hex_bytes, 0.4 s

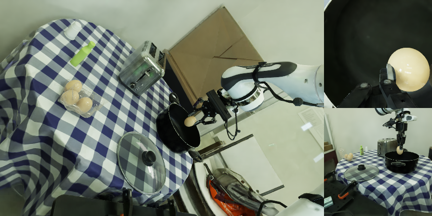R 588 352 686, 0 100 0, -74 0 67, 42. Camera 508, 48 45 75, 68 -73 0

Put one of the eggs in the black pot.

9ED7D2ABE8048097FFA9C
